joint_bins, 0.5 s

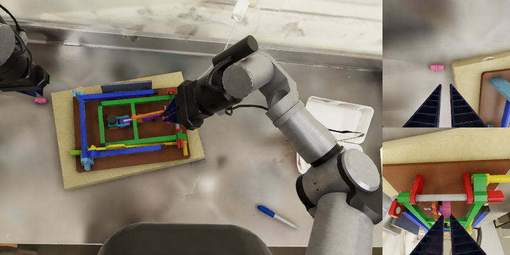R joints -68 -43 49 -74 -96 72 29, 433 -28 108, -4 50 -87, -99 -13 -4, 12. L joints -66 54 -47 -55 79 83 70, 492 313 76, 10 -9 -99, 11 -99 10, 17. Camera 142 10 878, 32 -13 -94, 1 -99 14

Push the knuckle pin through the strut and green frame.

128 128 128 128 128 128 128 0 130 125 124 136 124 121 150 40
